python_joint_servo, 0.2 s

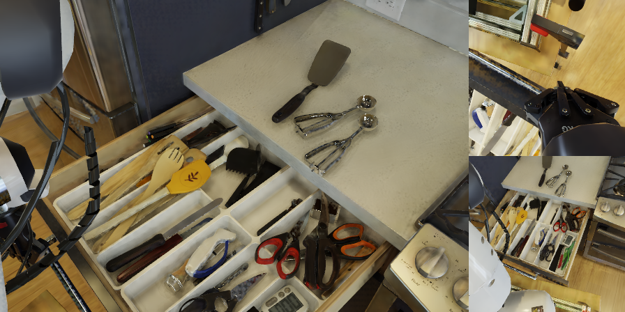R joints 22 23 39 -145 -28 145 67, 150 342 -98, -13 -23 -97, -31 93 -18, 0. Camera 109 -211 660, 51 43 -74, 64 -77 0
arm.servo_j([0.377, 0.399, 0.678, -2.531, -0.483, 2.534, 1.173])
arm.gripper.move(0.000)

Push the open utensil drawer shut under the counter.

arm.servo_j([0.360, 0.380, 0.641, -2.529, -0.513, 2.551, 1.159])
